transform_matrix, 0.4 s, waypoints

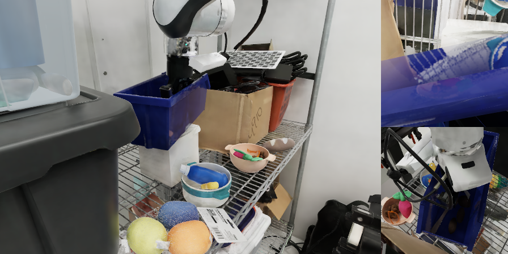R 817 -90 176, 11 -1 -99, -22 98 -3, 56. Camera 350 344 380, 65 -67 -36, -73 -69 -1
matrix: -0.969 -0.218 0.113 0.817 -0.221 0.975 -0.010 -0.090 -0.108 -0.035 -0.994 0.176; gripper: 0.056

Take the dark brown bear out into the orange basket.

matrix: -0.972 -0.192 0.134 0.820 -0.193 0.981 0.003 -0.088 -0.132 -0.023 -0.991 0.175; gripper: 0.016
